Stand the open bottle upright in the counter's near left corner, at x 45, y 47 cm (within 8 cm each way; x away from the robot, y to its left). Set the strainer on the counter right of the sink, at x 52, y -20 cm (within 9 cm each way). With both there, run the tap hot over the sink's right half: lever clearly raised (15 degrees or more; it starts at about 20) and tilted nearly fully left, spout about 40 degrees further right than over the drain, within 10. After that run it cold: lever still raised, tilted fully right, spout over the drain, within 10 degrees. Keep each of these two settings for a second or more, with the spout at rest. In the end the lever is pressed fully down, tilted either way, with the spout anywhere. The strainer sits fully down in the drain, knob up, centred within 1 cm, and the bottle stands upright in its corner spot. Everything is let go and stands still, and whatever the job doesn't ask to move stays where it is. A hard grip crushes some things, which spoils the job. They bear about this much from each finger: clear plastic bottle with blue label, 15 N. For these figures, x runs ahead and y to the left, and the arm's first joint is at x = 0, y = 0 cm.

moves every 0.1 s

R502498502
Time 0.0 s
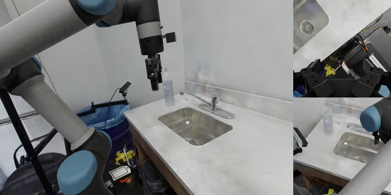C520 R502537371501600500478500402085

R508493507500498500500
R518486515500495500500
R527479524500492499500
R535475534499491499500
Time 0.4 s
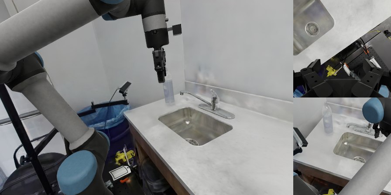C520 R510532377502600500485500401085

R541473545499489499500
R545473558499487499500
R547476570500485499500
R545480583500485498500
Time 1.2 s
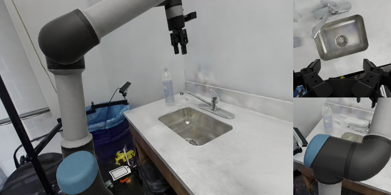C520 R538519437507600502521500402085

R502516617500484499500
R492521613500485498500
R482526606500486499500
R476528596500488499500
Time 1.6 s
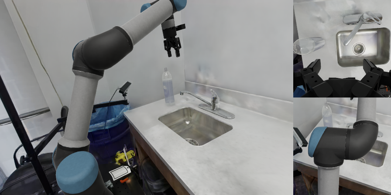C520 R534525477509600504539500408085

R472527583500489499500
R473525567500491499500
R477520549500493500500
R485514529500496500500
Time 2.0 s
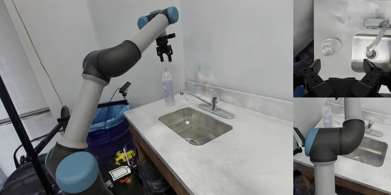C520 R526533500509599506549501413085

R493508513
R497505503
R499503501
R499503500
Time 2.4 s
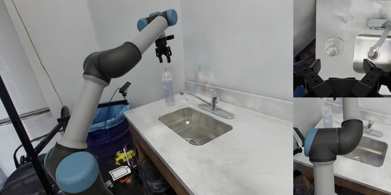C520 R525534502509599506549501413085

hold
R499502500
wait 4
R501508505
R503524517501500497500
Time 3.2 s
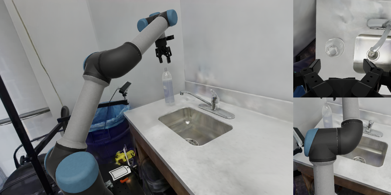C520 R525536503510599506549500413085

R503539526503500494500
R501537523503500494500
R500518511502500497500
R500501503
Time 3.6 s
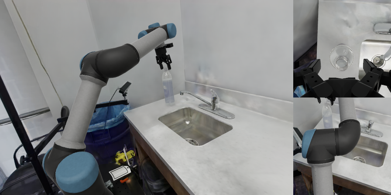C520 R525547510515599508549500413085

R500497500
hold
hold
R500498500
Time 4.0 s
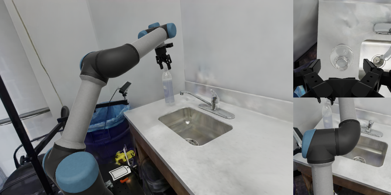C520 R525547510515599508549500413085

R500498500
R500498500
R500498500
R500498500
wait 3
R500499500500500500460
R500499500500500500460
R500500500500500500460
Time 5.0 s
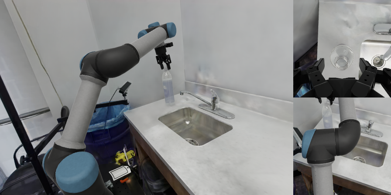C520 R525546510515598509550500413071

R500501500500500500460
R500501500500500500465
R500500500500500500477
R500500500500500500489
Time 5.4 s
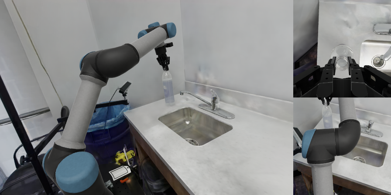C520 R525546510515598509550500413022

hold
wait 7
R500498500
R500495500
R500488500
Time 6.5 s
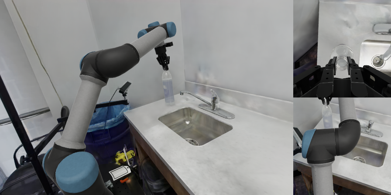C520 R525545510515598509550500413021

R500483500
R501487500
R501495501
hold
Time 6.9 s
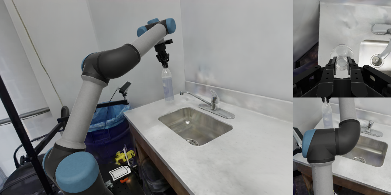C520 R525541510515598509550500413021

hold
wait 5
R495499499
R482497497
R463495492
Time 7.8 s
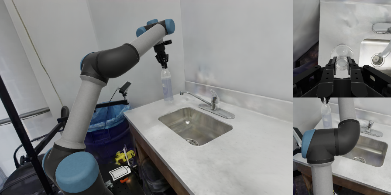C520 R522542510515599508549500413021

R446492486
R434492479
R429494474
R430498469
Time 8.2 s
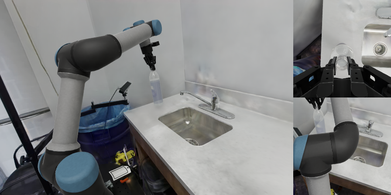C520 R499541502514599508549500413021

R437501468
R450502471
R467501480
R485499490
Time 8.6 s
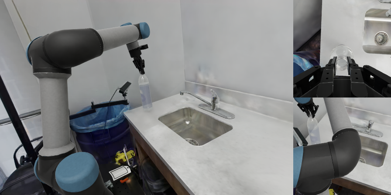C520 R482542493514599508550500413021

R496497497
R499497499
R500497499
R500497499
R500496499
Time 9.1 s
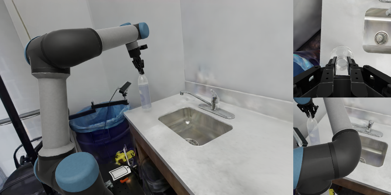C520 R482542493515599508550500413021

R500497499
hold
hold
hold
R500505500
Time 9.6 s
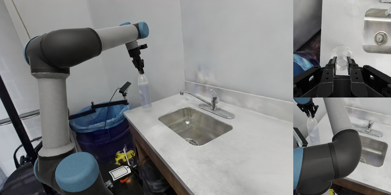C520 R482542493515598509549500413021

R500510500
R500512500
R500510500
R500506500
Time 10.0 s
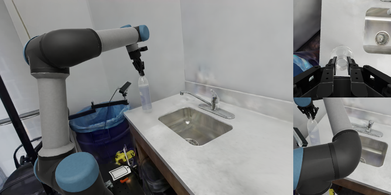C520 R482545493515598509549500413021

R499505500
R499502500500500500539
R499502500500500500539
R500502500499500500539
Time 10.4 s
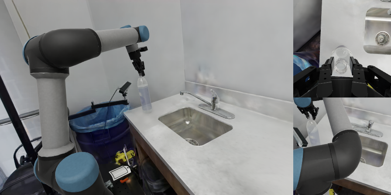C520 R482545493516598509549500413039

R500503500499500501527
R500503500499500501515
R499505500499500501505
R500504500
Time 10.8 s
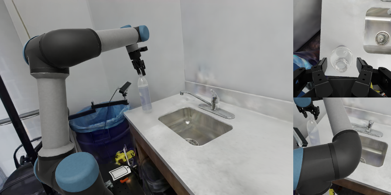C520 R482545493515598509549500413060

R500503500
R500502500
hold
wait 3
R500482500
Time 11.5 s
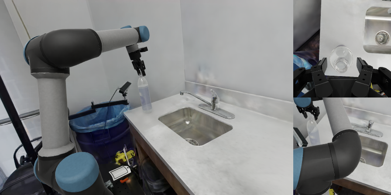C520 R482546493515599508549500413060

R500464500
R508453487501500500464
R515456474500500500464
R513473477500500500464
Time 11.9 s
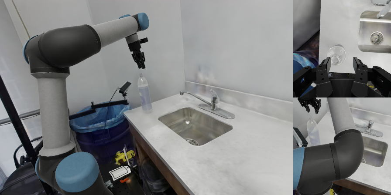C520 R485531488515599508549500413039

R505486490500500500478
R500497499501500499492
R500497499
R500497499
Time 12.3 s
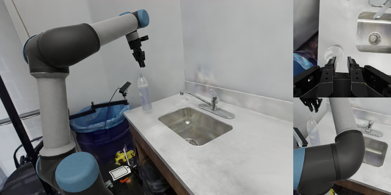C520 R486530486515599508549500413024

R499497499
R499498499
hold
hold
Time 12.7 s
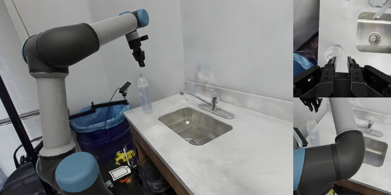C520 R485529486515598509549500413024

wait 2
R510507495499501501500
R536524480498501502500
R568548458496502504500
R591569432495502506500
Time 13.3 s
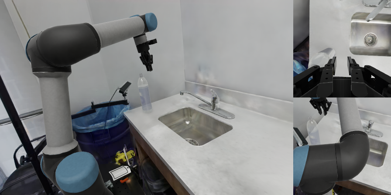C520 R501540477512599505548499412024

R596582411495503507500
R561554437497501505500
R551554433498501505500
R544554428499501506500
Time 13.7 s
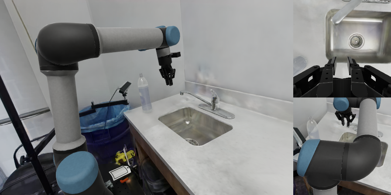C520 R522559456507600501547498412024

R548566410499503507500
R527541440500502505500
R511519472
R503505494
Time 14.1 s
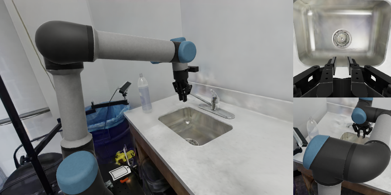C520 R535577431500600500545500411024

R500500500
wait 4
R502507501
R507523503
R513547506
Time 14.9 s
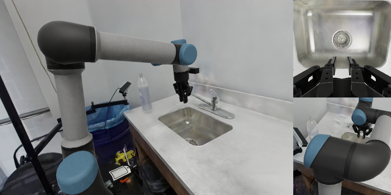C520 R536579432500600500545500411024

R516570507
R516587506
R511597504
R505601501
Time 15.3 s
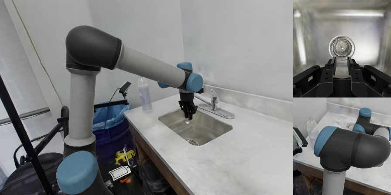C520 R541612434500600501545500411024

R498599497
R493591494
R490578492
R489560493
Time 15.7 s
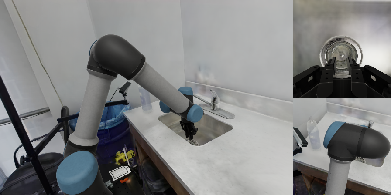C520 R539643432500600501545500411024

R491538494
R495517497
R498506499
R500503499
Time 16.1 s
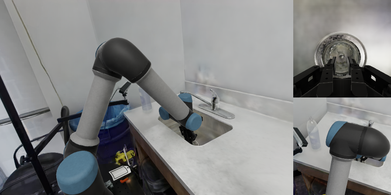C520 R538649431500600500545500411024

R500502499
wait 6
R501508501
R502523502
R502529503
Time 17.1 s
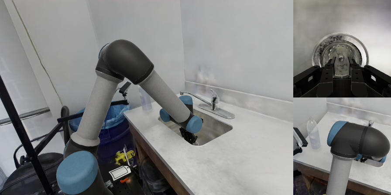C520 R538654432500600500545500411024

R501519502
R501505502
hold
hold
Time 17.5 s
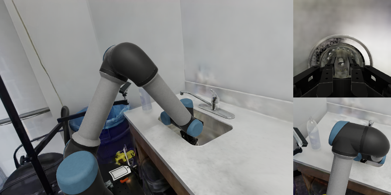C520 R538657432500600500545500411024

hold
hold
R500500501500500500476
R500500500500500500476
R500500500500500500476
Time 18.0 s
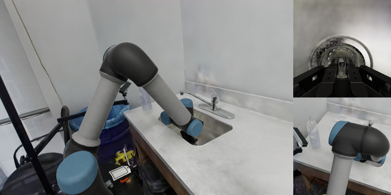C520 R538657432500600500545500411012

R499500500500500500488
R499500500500500500488
R500500500500500500488
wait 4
R499493500
R499485500
R500466500
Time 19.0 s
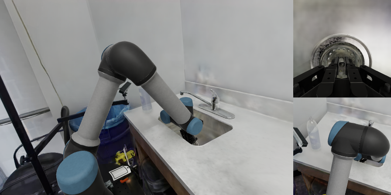C520 R538654432499600500545500411012

R501453500
R503438498
R504433496
R509433485
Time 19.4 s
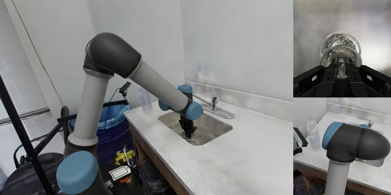C520 R538634431499600500545500411012

R514436476
R519444463
R521448458
R522453453
